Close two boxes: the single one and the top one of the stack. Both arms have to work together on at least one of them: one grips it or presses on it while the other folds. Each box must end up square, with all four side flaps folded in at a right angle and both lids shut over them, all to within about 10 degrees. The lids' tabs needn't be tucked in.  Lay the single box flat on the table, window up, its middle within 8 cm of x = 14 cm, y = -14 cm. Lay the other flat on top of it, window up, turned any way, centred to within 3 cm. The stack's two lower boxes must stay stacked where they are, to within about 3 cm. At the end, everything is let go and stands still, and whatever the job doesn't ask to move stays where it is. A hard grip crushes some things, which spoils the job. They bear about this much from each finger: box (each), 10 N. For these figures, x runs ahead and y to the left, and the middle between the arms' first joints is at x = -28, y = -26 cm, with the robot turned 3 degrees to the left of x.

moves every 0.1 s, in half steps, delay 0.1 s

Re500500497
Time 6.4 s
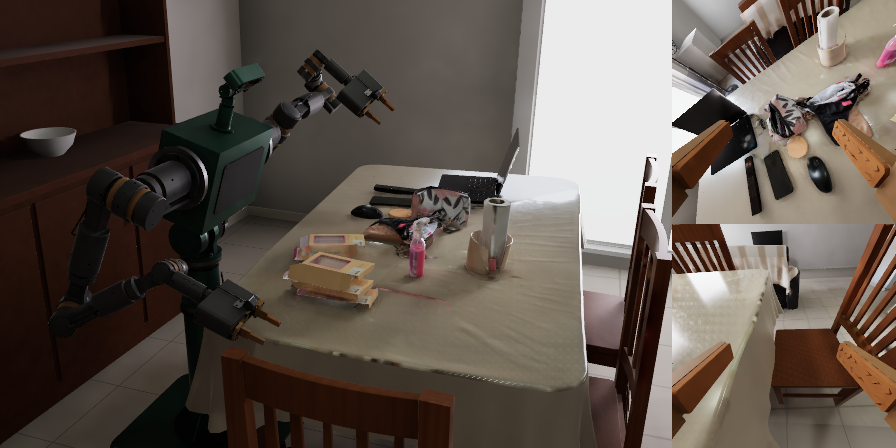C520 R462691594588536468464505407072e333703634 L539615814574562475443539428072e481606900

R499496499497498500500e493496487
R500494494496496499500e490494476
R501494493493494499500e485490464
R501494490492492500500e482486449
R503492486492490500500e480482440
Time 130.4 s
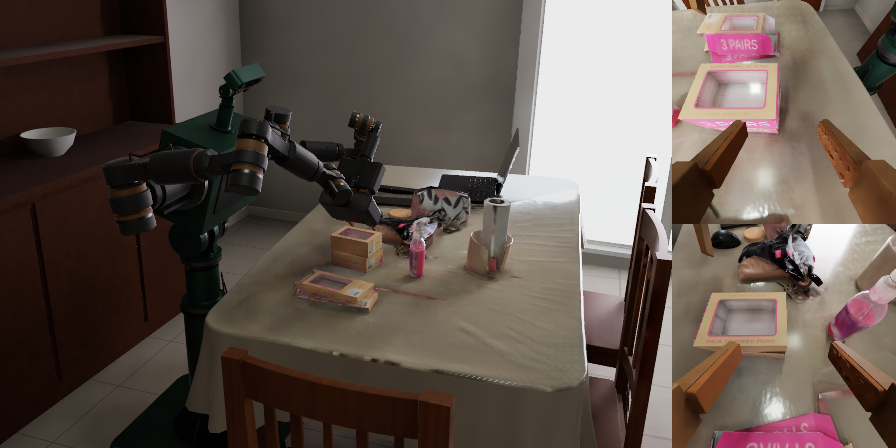C520 R517669703535570562587500451059e455585598 L505671747467571438412500547050e522648863

hold
hold
hold
hold
hold
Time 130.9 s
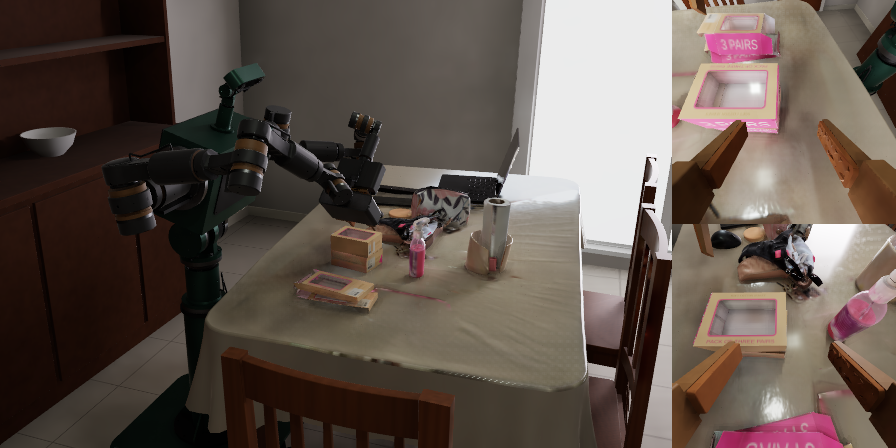C520 R517669703535570562587500451059e455585598 L505671747467571438412500547050e522648863

hold
hold
hold
hold
hold
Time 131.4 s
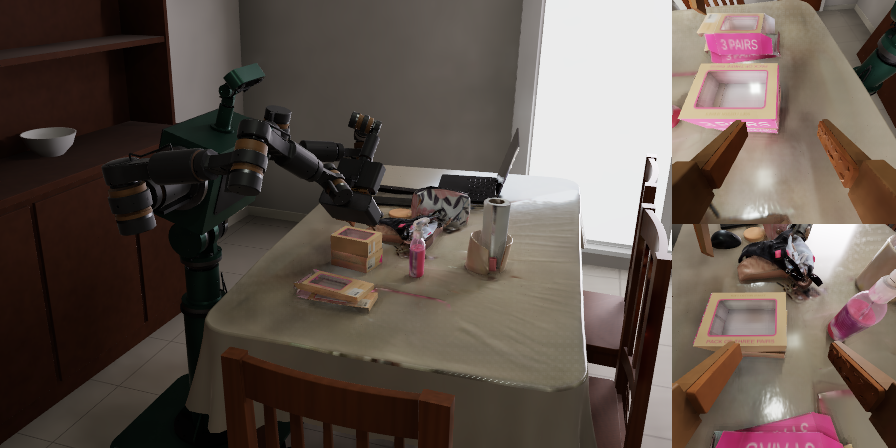C520 R517669703535570562587500451059e455585598 L505671747467571438412500547050e522648863

done
